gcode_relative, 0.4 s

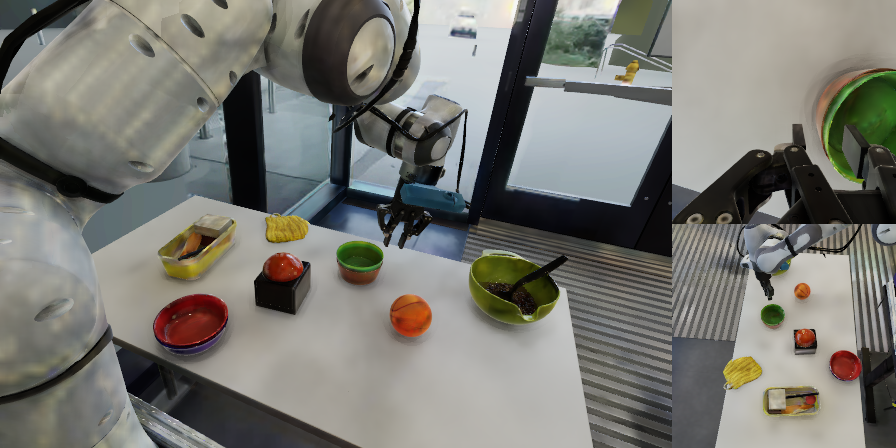R 656 -167 103, -12 16 -98, -49 85 20, 34. Camera -116 -325 599, 80 32 -50, 39 -92 3

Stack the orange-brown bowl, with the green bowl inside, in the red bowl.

G91 G1 X-0.1 Y0.4 Z1.0 A-0.3 B0.1 C0.0 S33.8
